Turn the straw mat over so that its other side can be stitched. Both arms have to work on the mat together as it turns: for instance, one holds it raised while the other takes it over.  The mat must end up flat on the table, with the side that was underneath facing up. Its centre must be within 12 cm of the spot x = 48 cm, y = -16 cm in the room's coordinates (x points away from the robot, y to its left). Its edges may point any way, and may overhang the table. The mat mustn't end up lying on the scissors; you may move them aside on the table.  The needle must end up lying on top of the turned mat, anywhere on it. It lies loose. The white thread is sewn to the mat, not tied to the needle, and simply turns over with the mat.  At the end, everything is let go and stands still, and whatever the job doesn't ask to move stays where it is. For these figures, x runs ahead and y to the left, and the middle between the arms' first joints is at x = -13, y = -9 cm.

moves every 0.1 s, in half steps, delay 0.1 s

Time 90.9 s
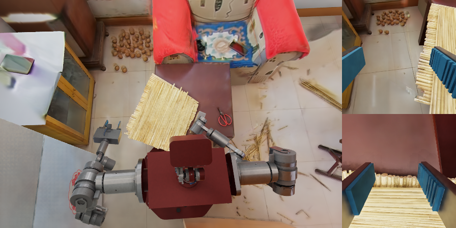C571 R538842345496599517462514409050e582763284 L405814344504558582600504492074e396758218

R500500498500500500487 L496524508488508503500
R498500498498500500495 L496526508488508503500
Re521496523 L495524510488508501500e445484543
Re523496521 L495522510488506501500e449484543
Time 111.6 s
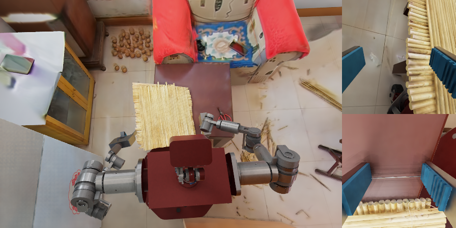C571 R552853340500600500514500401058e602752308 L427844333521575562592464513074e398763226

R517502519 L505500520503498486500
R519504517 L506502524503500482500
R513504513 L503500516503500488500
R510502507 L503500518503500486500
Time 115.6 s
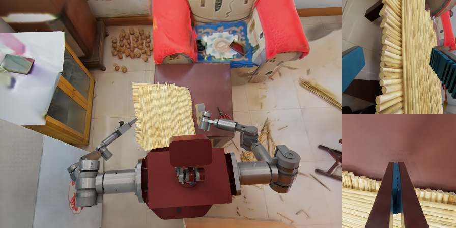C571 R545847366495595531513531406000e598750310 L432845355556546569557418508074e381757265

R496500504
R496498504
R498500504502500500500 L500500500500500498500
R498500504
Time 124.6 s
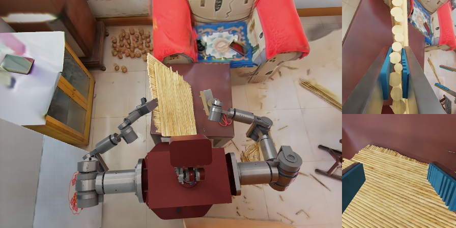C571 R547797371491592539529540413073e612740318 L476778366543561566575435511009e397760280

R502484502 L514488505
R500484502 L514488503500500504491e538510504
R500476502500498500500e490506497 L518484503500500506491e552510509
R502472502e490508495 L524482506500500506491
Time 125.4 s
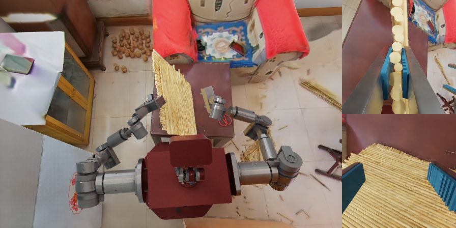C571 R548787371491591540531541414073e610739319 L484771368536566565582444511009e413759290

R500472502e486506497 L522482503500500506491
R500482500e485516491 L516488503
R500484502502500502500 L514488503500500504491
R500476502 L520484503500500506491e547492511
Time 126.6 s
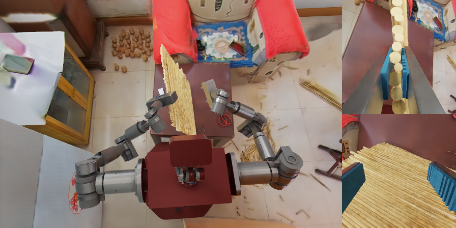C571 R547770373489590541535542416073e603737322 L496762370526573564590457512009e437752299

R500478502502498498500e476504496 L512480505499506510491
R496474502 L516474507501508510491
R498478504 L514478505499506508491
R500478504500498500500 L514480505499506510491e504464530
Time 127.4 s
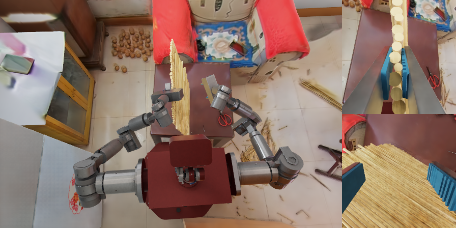C571 R546760374489590543537544418073e596735323 L502755372521577560596473500009e442739309

R498482504 L516484507501512512491
R498480504502498500500 L516484507501514512491e498462524
R498476506e482494501 L520484507501520516491e500454526
R498486504e480500497 L514486507503512510491
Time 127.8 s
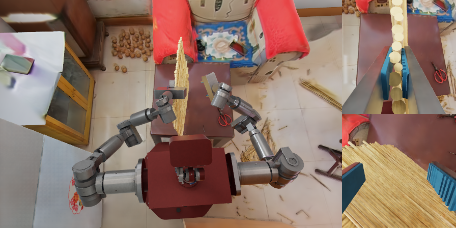C571 R545756375489590543539544419073e595732325 L505752374520579558598484489009e443732313

R496486502500498500500 L514490505503512512491
R498478504 L518490507503520518491
R496476506502496500500 L520490507505524518491
R496480506 L522492507507524518491
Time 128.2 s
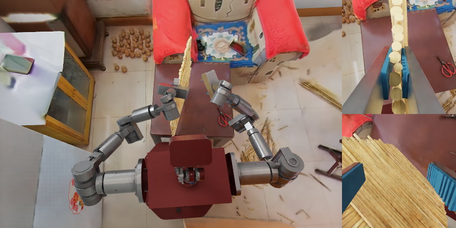C571 R544752376488589544540545420073e592730325 L508750375518580557597496475009e445726316

R498484506e484492503 L520496507507526518491
R496484506500498498500e482492501 L518498507509526519491
R496484506 L516502507509526519491
R496484506502498500500 L516504507509526517491
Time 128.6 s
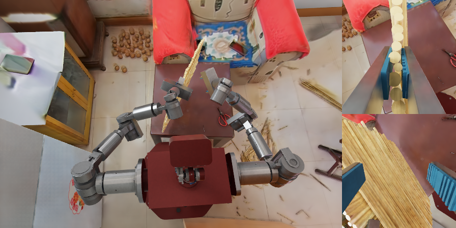C571 R543748377487589544542545421073e590728326 L512749376518580558590511457009e445721318

R496486508502496500500 L516508505511526517491
R494488508 L514510505511526517491
R498492506 L508506503507516508491e504518492
R498494506502498498500 L504508502508512506491e507528488
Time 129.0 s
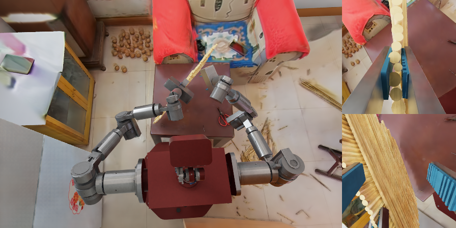C571 R542745379487589544543545422073e589725327 L515751377520578560578525442009e444720318

R494494508502496498500 L508512503507516508491
R493494510 L508510503507518510491
R496496506 L504506502506510506491
R496500506500498500500 L502506502506508504491e505524488
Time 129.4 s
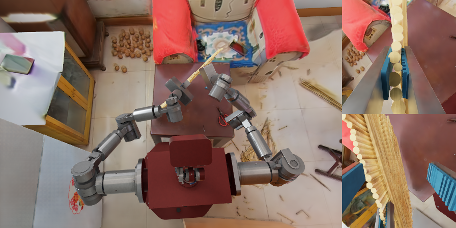C571 R541744380486588545545546423073e587725327 L516753378522576561570532436009e444724317

R496502508502496498500 L504506502506512504491e507530484
R496502508 L504510500504512504491
R498504506 L504508502506510504491
R498502506500498500500 L502506502506508504491
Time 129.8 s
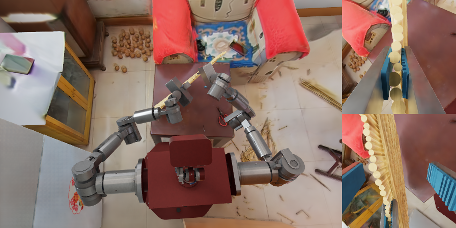C571 R540744382486588545546546424073e587725327 L517755378524574562563536432009e444728315

R498502506 L502506500504508504491e507520488
R498504504 L502504502504508504491e509524485
R498504502 L502506500504506502491
R498504502 L502504500504506502491
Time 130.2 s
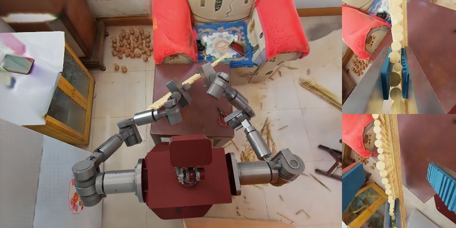C571 R539745383485588545547546425073e586725327 L517757378526573563558540429009e444731314

R500504504502498500500 L502504502502506502491
R500502504 L502502502504506502491
R500502502 L502502500504504502491e507518486
R500504502 L502504500504504502491e511520485
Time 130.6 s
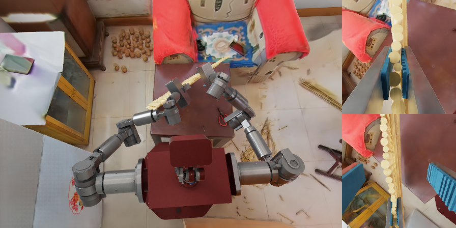C571 R538745384485587546548547426073e587725327 L518758378527572564555543428009e443732313

R500504504 L502504500502504500491
R500504504 L500502500502506502491
R498504502 L500504502504506502491
R498504502500498498500 L502504502504506502491e505514490
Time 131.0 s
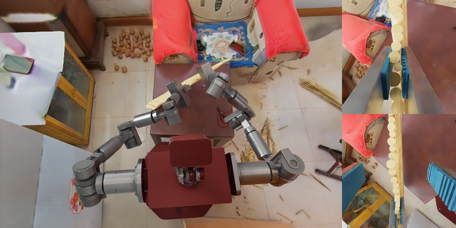C571 R538745384485587546548548426073e587725327 L518759378528571564552544427009e443735311

R500504502 L502502500504506502491e509514487
R500502502 L502502500
hold
hold
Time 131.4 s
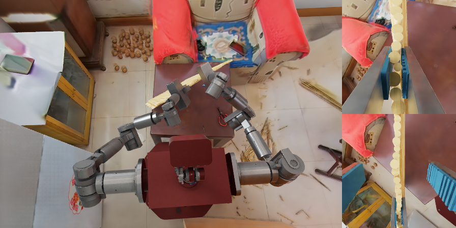C571 R538746385485587546549547427073e586725327 L518760378530571564549546426009e443737310

hold
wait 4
R500512506500500500484
R497522512500500500484
R495522512500500500495
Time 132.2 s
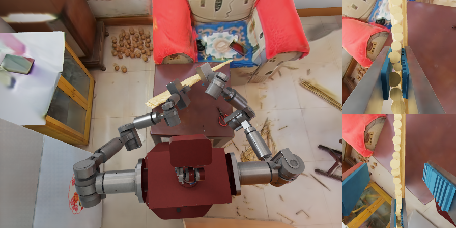C571 R537748385485587546549547427061e587726327 L518759378530570564549546426009e443737310

R497520512
R497520510
R497518508
R497514508
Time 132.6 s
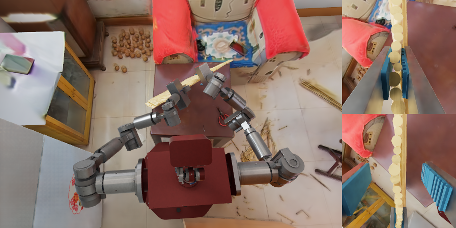C571 R537752388485587546549547427059e587727326 L518759378530570564549546426009e443737310

R497512508500500500471
R498512506500500500471
R500512506500500500490
R500512506
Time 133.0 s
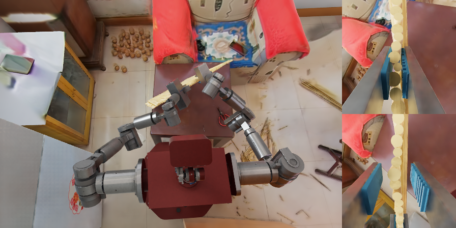C571 R536755389485587546549547427032e587728325 L518759378530570564549546426009e443737310

R498510506
R498508506
R500508504
R500506504
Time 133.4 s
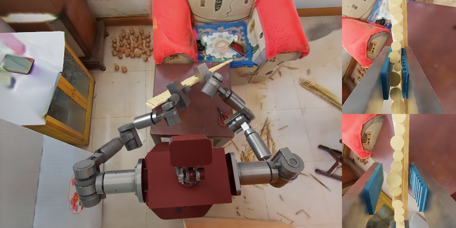C571 R536757390485587546549547427030e587729325 L518759378530570564549546426009e443737310

R500506504
R500506502
R500504502
R500504504
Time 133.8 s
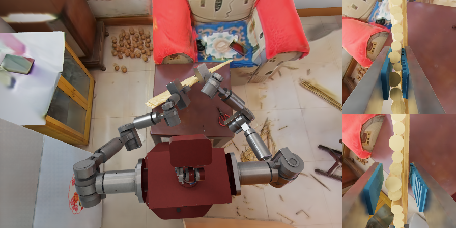C571 R536758391485587546549547427030e587730325 L518759378530570564549546426009e443737310

R500504504
R498504502
R498504502
R500504502
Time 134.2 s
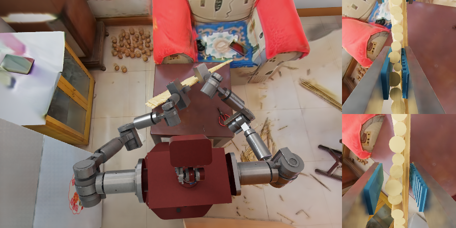C571 R535759392485587546549547427030e587730325 L518759378530570564549546426009e443737310

R500504502
R500504502
R500504502
R500504502
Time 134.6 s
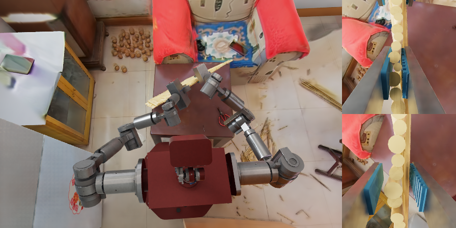C571 R535760392485587546549547427030e587730324 L518759378530570564549546426009e443737310

R500504502
R500504502
R500502502500500500469
R500500500500500500469
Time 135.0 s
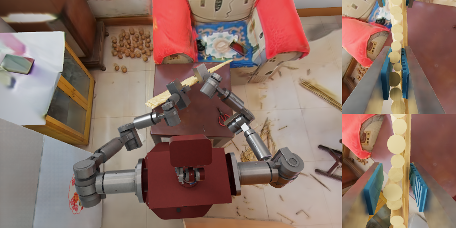C571 R535761392485587546549547427020e587730324 L518760379529571564549546426009e443737310

R500498502500500500491
R500498502500500500491
R500500500500500500491
hold
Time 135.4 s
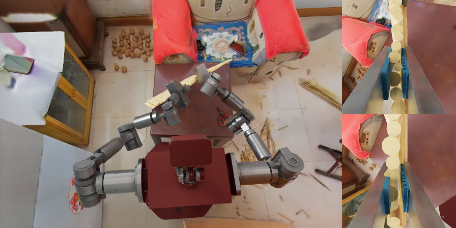C571 R535761392485588546549547426009e588731324 L518759379529571564549547427009e443738310

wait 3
R498512500506500504491 L500512498504500504491
R498522500512500507491 L498524498509500509491
R500528498512500507491 L498526498511500509491
R500518498506500504491 L500516498508500504491e512528475
R498518498506500504491 L503514492500500498540e514526473
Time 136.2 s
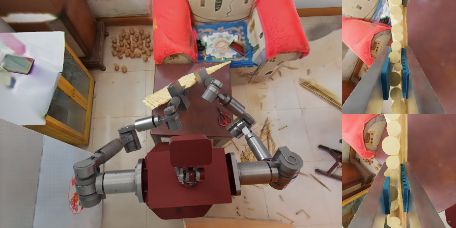C571 R535765392481584552547554430009e591738320 L517764378526568569547553430009e443740308

R496524496510500507491 L503514488494500496540
R498530494509502509491 L501516488492500497529
R498522498508502506491 L501516488494500498508
R496520496506500504491 L505508482494500496520e511514483
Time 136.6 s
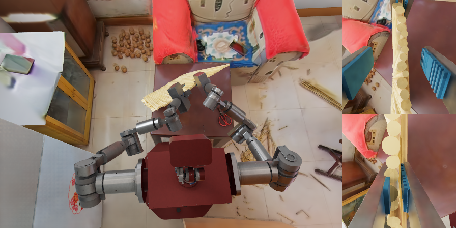C571 R534771391478580556545560433009e594744315 L519765376529568567548551428055e445744304

R496520496506500506491 L506502476490500495518e517512481
R496520496506502506491 L508500472488500493500
R494520496506502504491 L508500474490500493500
R494520496508500504491 L510500475490500495500
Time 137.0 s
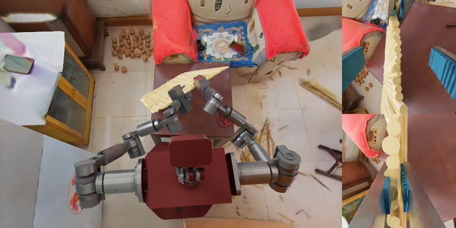C571 R534775390475576560543564436009e597749311 L521765371532571563549544425073e447746302

R498514496506500504491e519512489 L505502480492498496500
R496516496504502506491e517512487 L498498494494496496500
R494522496506502506491 L494498500494494496500
R495526492508500504491 L494496502494492496500
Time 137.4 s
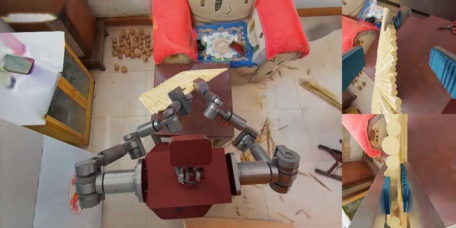C571 R533779389473572564541568439009e600753307 L522765368534573560552538424073e448746301

R493524492508500506491 L494496502494492496500e491490513
R494522494506502506491 L494496502494494496500e489492513
R494522494506502506491 L492498501494494496500
R493524492508500506491 L492498499494494494500
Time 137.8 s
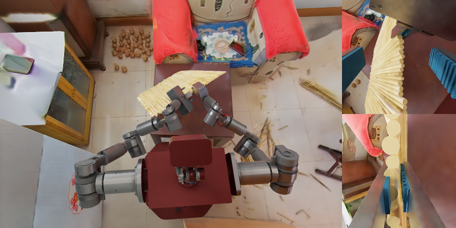C571 R532785388471568567538573443009e602757301 L521763368534574558558532425073e448744302

R493526490506500506491 L492498499494494496500
R493524492506502506491 L490500501494494496500
R493524492506502504491 L490498501496494496500e483494513
R494518494504500504491 L492500501496494498500e483490517
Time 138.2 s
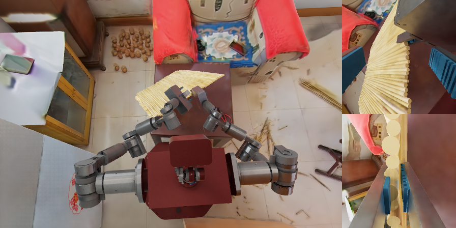C571 R530790386468563571536577447009e603761295 L519762369535574557563527427073e448744303

R495518492504500504491 L492500501496496498500
R493522490506502504491 L490500499496494496500
R491524489506502506491 L490500499494494496500
R491524489506500506491 L490500501494494496500
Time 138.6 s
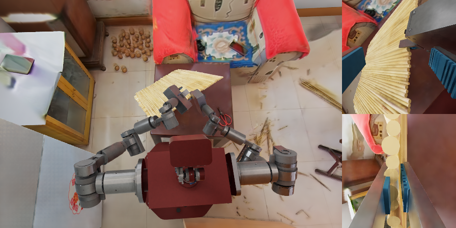C571 R529794384467559574534580451009e604763290 L518761369535575556566523429073e446743304

R493524490506500506491 L490500501496494496500e485494511
R493522492504502506491 L490500499496496496500e483492513
R499524490502502502514 L490500501496496498500
R505526488500500500511 L490500501496494498500
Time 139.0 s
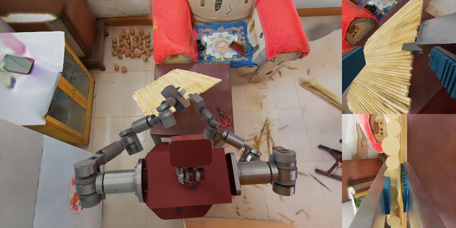C571 R527799383465554576530584454013e604765285 L516761369535576555570518431073e443743305

R507526490 L488500499494494496500
R507526490 L488502499494494496500
R507526490 L488502501496494496500e483496509
R507524490 L488502501496494496500e479494513
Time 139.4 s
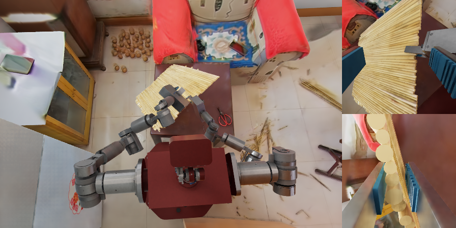C571 R528804381465554576530584455021e605766282 L514760369536576554573514433073e443743306

R504518492 L490502501
R504520492500500502506 L490502499496496498500
R506524492500500502506 L488502499494496496500
R507526490 L488502501496496498500
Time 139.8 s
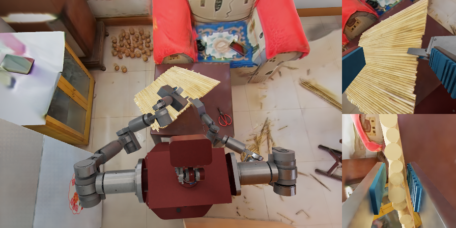C571 R529809378464554576530584454025e606767279 L512760369536576554575510435073e440743307

R505526490 L486502501496494498500
R507526490 L486502499496494496500e484498507
R507524490 L486502499496494496500e482496507
R504520492e506500498 L488504501496496498500
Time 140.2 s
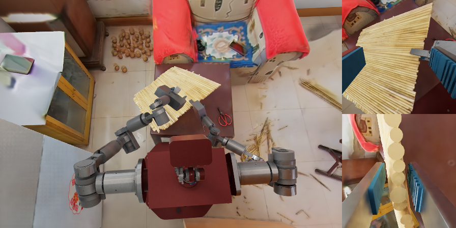C571 R530814377464554576530584455026e606767277 L509761369536577553579506439073e438743307

R504522494500502500508e504500500 L488504501496496498500
R506526494500500498508 L486502501496494498500
R504526492 L486502499494494496500
R504526492 L484504499494496496500
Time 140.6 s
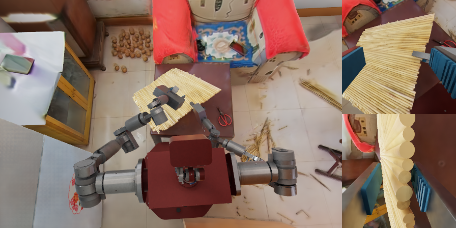C571 R532820375465554576530584454034e607767275 L508760370537577553580502441073e436743307

R504528492 L484504499496496496500e480500505
R504526494 L486504499496494496500e480498505
R502520494 L486504501496496498500
R502522496500500500506 L486504501496496498500
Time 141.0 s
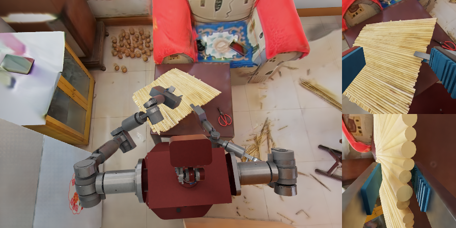C571 R533825373465555576531584454034e606768274 L504761369537577551583497444073e433744307

R502526496500500502506 L484504501496494498500
R502526496 L484504499496494496500
R502526496 L482504499496494496500
R502526496 L482506499494496498500
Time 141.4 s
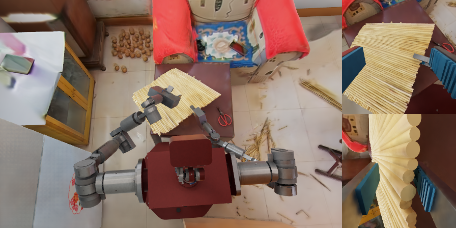C571 R533831372464554576530584454039e605768272 L502760370538577551584494447073e432745307

R502526496 L484506499494496498500e482498503
R502524496 L486504501496494496500e482498503
R500524496500500498506 L484504501496496496500
R500524498500500498506 L482504499496496498500
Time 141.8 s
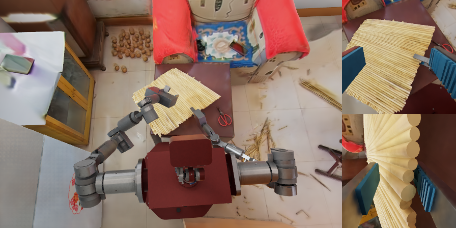C571 R534837372464555576530584454042e603768273 L498761370538578550586489450073e429745307

R500524500 L482504499496494498500
R502526500 L482506499496494496500
R500526500 L480506501496494496500
R500526500 L482506501494496496500
